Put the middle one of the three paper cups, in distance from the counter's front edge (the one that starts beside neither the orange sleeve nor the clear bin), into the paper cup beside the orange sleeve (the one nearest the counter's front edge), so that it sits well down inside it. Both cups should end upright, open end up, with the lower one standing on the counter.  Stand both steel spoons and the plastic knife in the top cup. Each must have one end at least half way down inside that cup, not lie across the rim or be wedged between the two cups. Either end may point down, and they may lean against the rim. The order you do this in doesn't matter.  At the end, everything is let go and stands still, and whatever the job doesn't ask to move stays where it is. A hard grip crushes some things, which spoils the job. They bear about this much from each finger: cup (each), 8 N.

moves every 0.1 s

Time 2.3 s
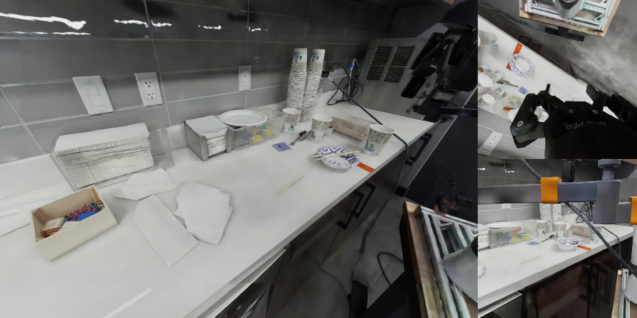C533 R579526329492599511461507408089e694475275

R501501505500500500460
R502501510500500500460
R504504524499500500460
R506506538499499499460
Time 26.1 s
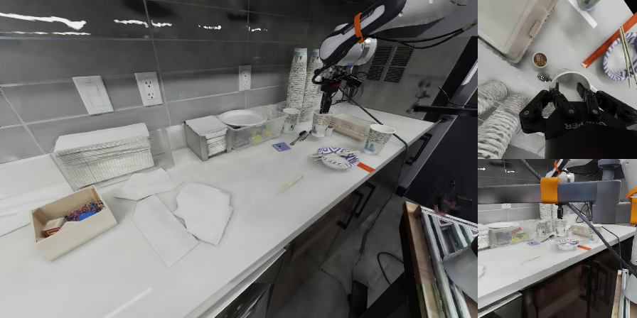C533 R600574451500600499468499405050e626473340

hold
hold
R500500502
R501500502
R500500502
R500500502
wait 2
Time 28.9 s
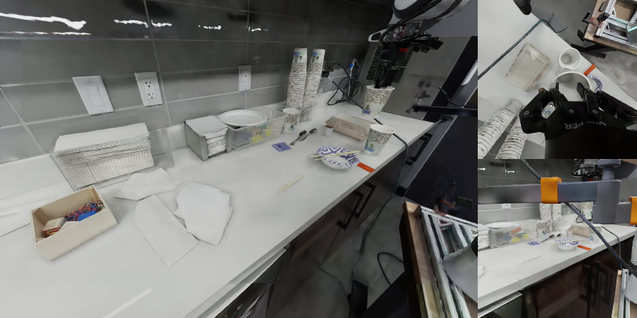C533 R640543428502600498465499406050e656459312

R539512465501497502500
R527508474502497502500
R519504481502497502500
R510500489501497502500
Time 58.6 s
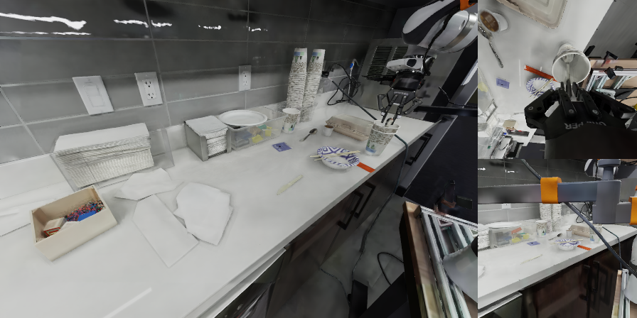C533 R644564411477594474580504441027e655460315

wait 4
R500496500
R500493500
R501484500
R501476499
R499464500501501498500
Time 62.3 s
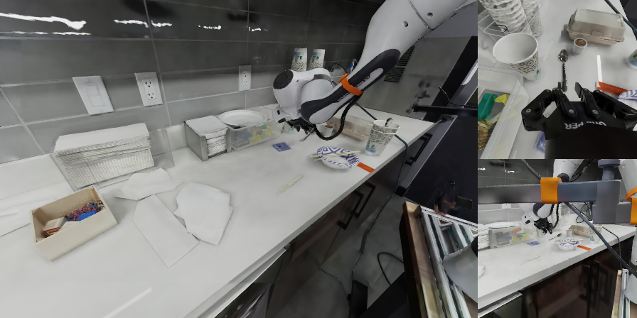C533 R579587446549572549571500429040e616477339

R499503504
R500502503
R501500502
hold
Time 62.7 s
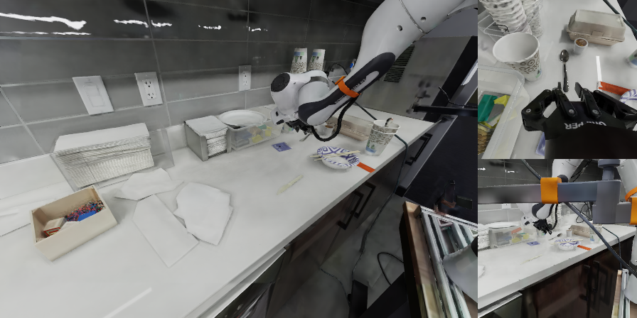C533 R578588447551570550570500429040e615478340

hold
hold
hold
hold
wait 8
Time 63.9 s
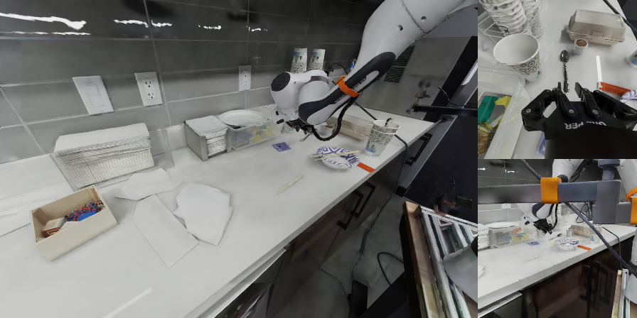C533 R579588447550571550570501428040e615478340

hold
R501501498
R501501498
hold
hold
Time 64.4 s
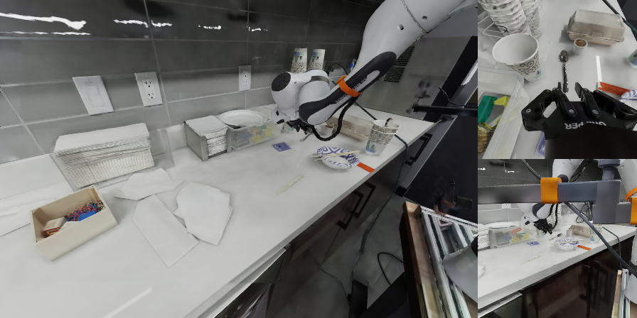C533 R579588446551571550570500428040e616478340

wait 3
R501503502
R503506504
R509514510
R512520515
R511521516
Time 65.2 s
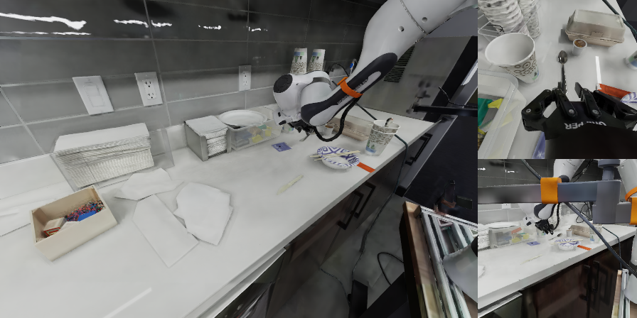C533 R582590447551570549570499429040e616478341

R509523516
R506523515
R504522514
R502520513
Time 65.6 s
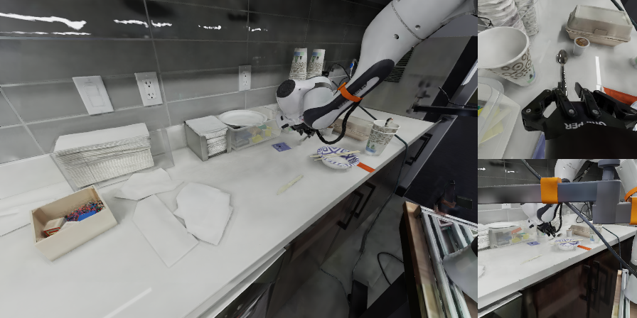C533 R585594450551571549570498429040e616480343

R500518512
R499517511
R497516511
R497516511
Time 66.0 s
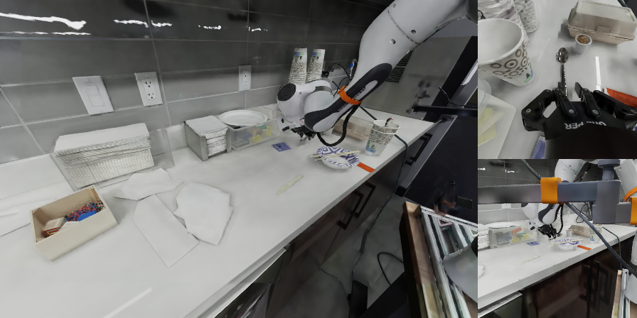C533 R586597450551571549571498429040e616481344

R496515511
R496514511
R496511511
R495509511
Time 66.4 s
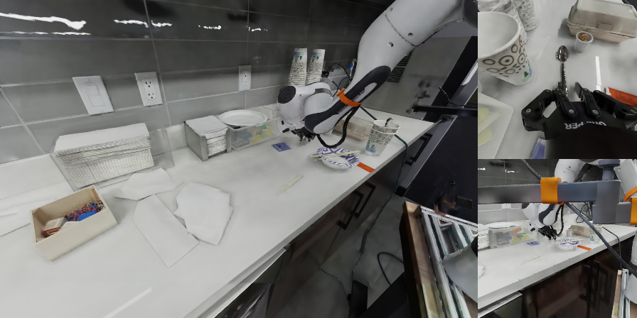C533 R587599450551571549571498429040e615481345

R495508511502500502461
R495508511502500502460
R496509510502500502463
R497509508501501501473
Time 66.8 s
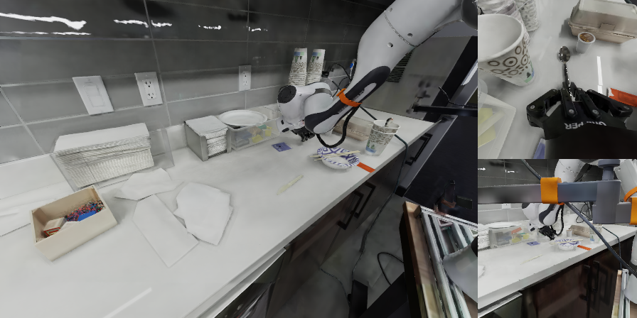C533 R586599452550571550571499430016e615482345

R498509506501501501483
R498509505501501500486
R498509503500501500486
R498509500500500500486
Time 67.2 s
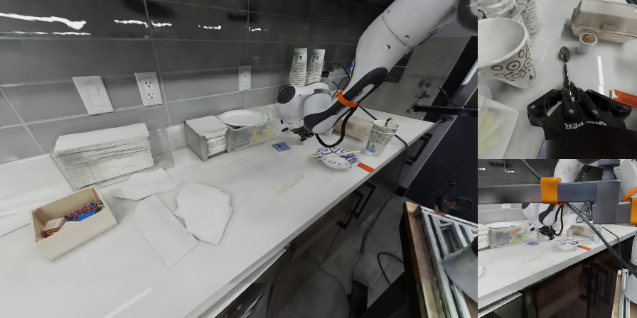C533 R586599453550570551571500429014e615483346

R499509498
R499509497
R499509497
R499509497
R499509497
R499509497
R499509497
R499509497
R499509497
R499509497
R499509497
R499509497
R499506497
R499503497
R500491496
R501480496499501501490
R503460494
R506441492498502502490
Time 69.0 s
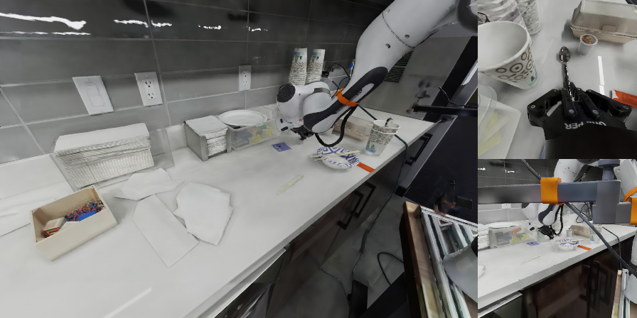C533 R585597454549571551571502429014e615481345

R512419489497503504490
R518405484496504504490
R524401479495505505490
R527403473494506507490
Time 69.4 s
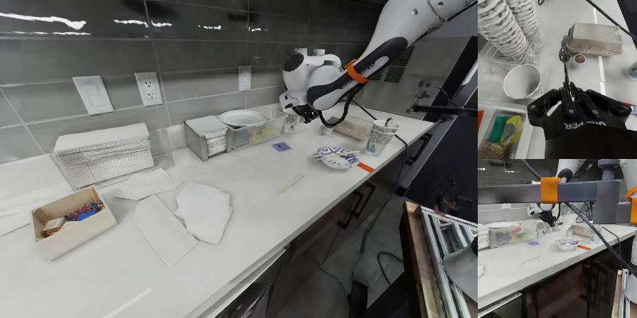C533 R587574455547574548567506426014e622473338

R529408468493507509490
R530411465492507510490
R532413463491508512490
R533413462490509513490
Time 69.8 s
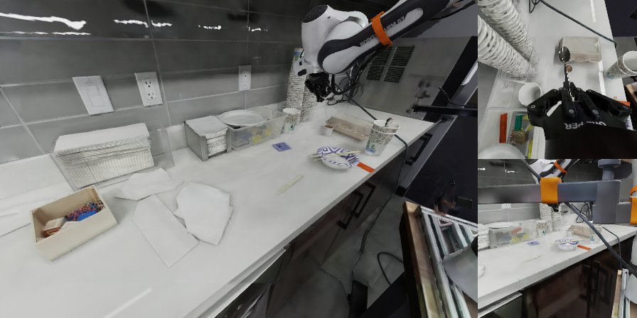C533 R595549451542581540559510420014e632465328

R535415462490510515490
R534416463489510516490
R536418463489511518490
R538420462489511519490
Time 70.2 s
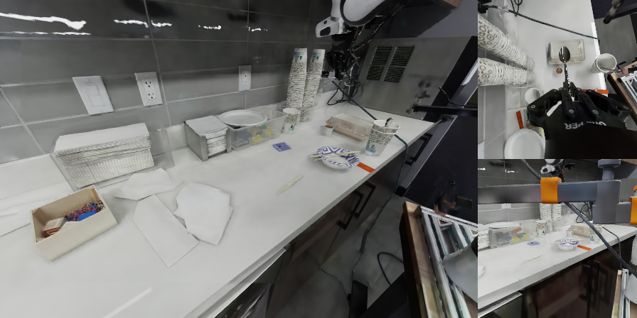C533 R605526444532590529545513412014e641461319

R540426460488512521490
R542432458488512522490
R545445455488512523490
R547456453488512523490
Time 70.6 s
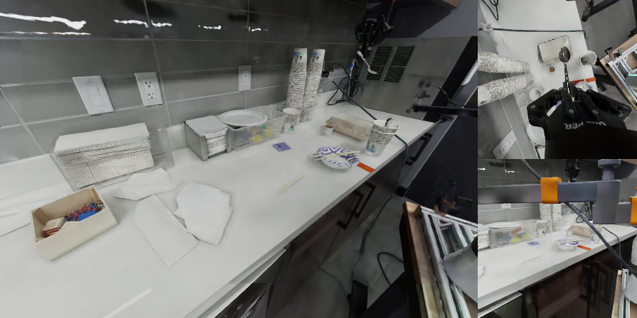C533 R619508436514597517526513404014e648459312

R548478451488513525490
R548496451488513526490
R541519453488513527490
R534536454488512527490
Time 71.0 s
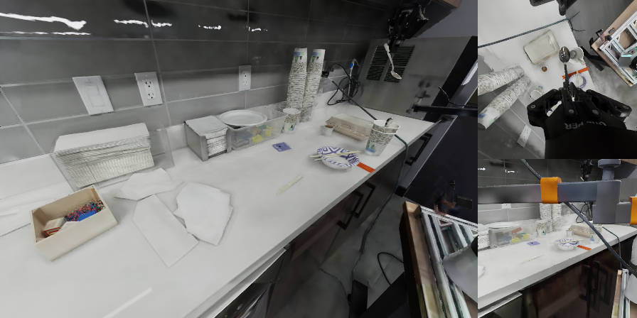C533 R636507428492600506505507400014e655458306

R521544459490510525490
R511544465492509523490
R501533473496505518490
R495522477498503514490
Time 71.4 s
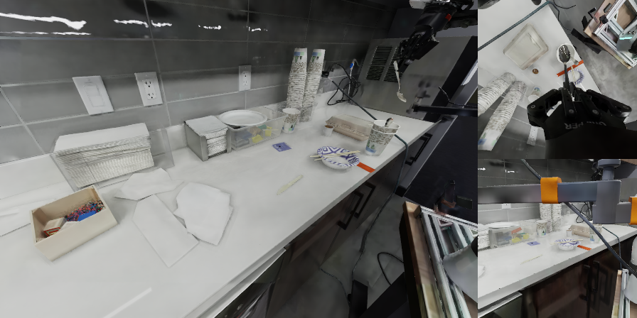C533 R643521422475597499491497400014e659458302

R491508481500499510490
R490499484501497507490
R490494486502497506490
R490493487502496505490
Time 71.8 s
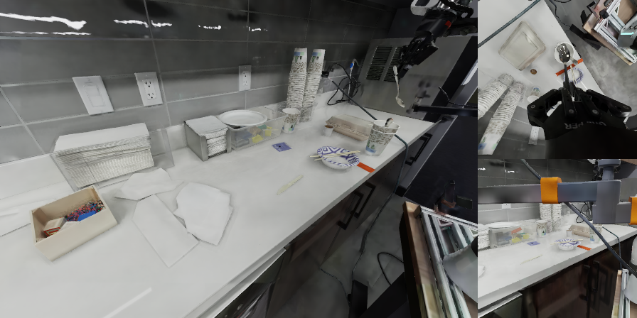C533 R643523421472596499489495401014e660459301

R491493487502496505490
R491494487502496505490
R492494488502497504490
R494496491502498503490
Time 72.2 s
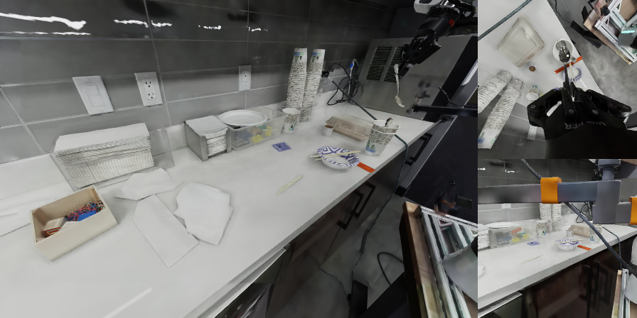C533 R641522418468595499491496400014e661459299

R496498494
R498500498
R499501501
R500502503
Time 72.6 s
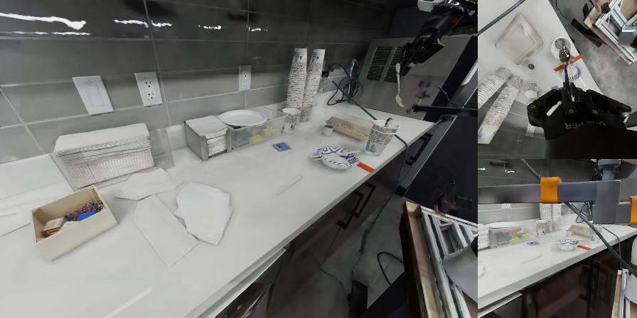C533 R641521417467594500492498400014e662459296

R500501504
R500501503
R501501503
R501501503
R501500503
R501500502
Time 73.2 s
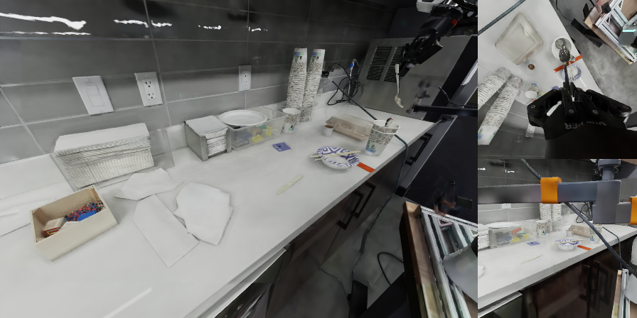C533 R640522417467594500492498400014e662459296

R501499502
R501498502
R501498502
R501498501
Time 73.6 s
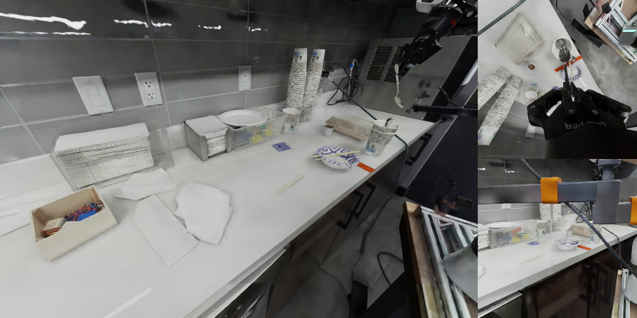C533 R640522417467594500492498400014e661459297

hold
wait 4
R500505499
R500509499
R500523499
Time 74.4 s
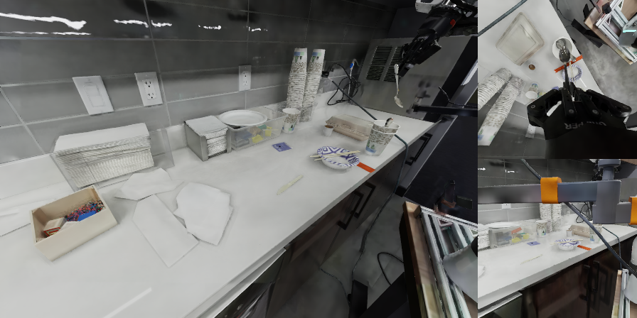C533 R641523418468595500492497400014e661459297

R500535499
R500545499
R499551498
R499553497
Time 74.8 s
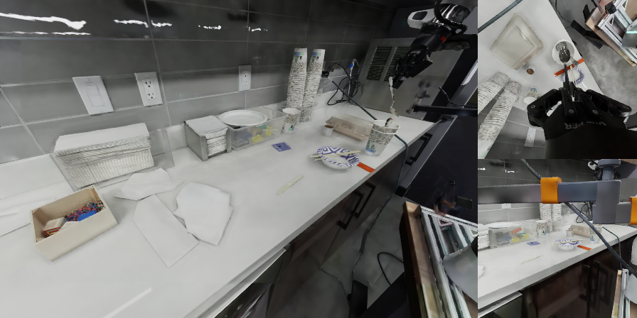C533 R641534419468595499491496400014e661459299

R498553496
R497538496
R497535496
R496531497
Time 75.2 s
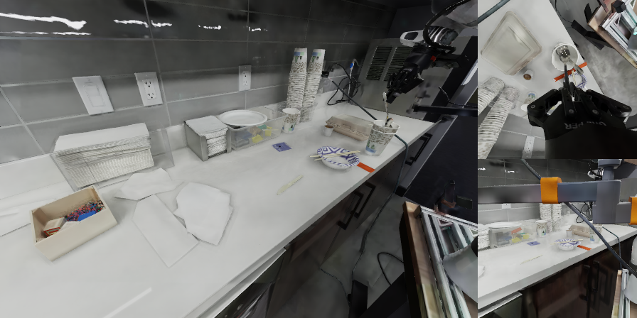C533 R642546418468595499491496400014e660459301

R496530497
R496528496
R497525497
R497521497
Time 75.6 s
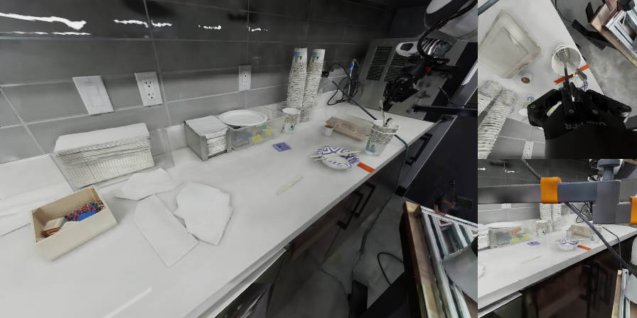C533 R642553418468595499491496400014e660459303

R497516497
R496514497
R496513497
R496513497
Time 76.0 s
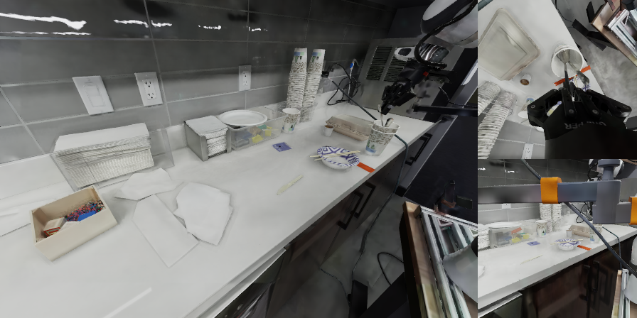C533 R641557418468595499491496400014e659459304

R497513497
R497512497
R497512497
R497509497
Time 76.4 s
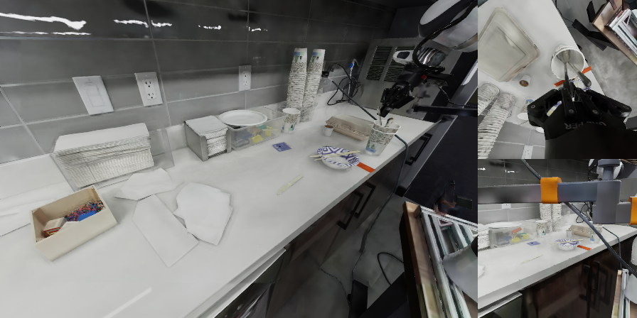C533 R641559418468595499491496400014e659459304

R497507497
R497505497
R497504497
R497504497501499501514
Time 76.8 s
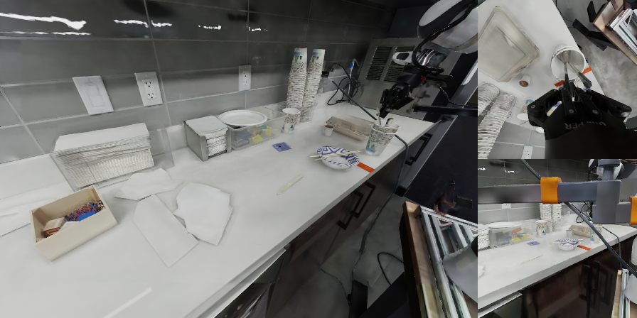C533 R641560418468595499491496400014e659459305

R497504496501499501512
R497502497501499501512
R498500497
R499498498
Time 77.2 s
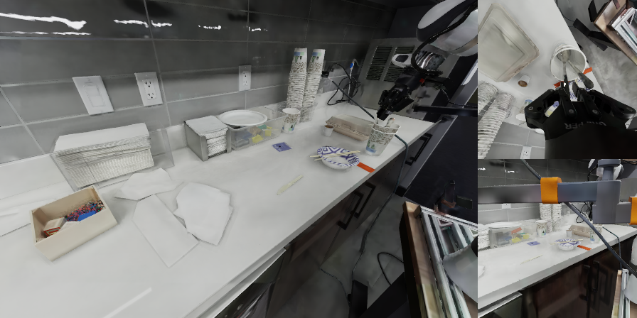C533 R641561418468595499492497400027e659459305

R499497498
R500497498
R500498499
hold
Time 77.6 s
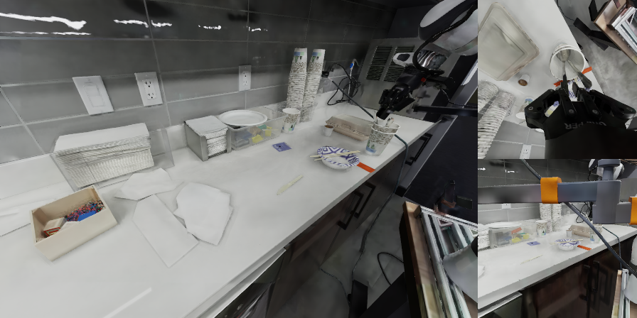C533 R641560418467594500492497400027e660459304

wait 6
R500498500
R500495500
R500485500
R500476500
R495468497499499500500
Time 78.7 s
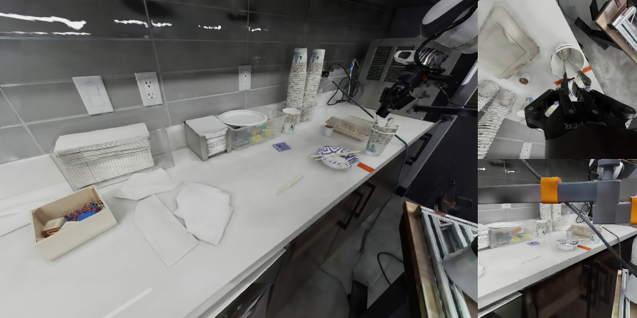C533 R640558418466594501493499400027e660459302

R491463493498498499500
R480469486498495499514
R472477481497493499514
R460494474497490500511
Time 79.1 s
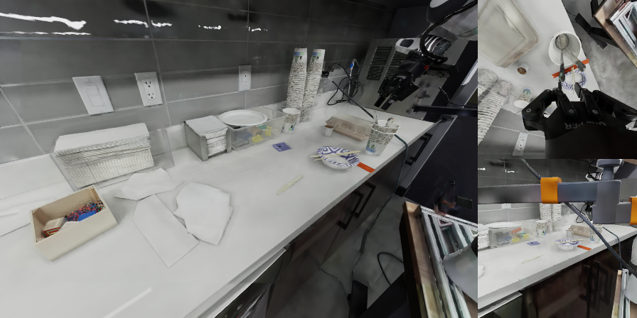C533 R633550415464593499499499400039e662459299

R451508468497488500500
R444521463497486501500
R439529460497485503500
R438533462499484504500
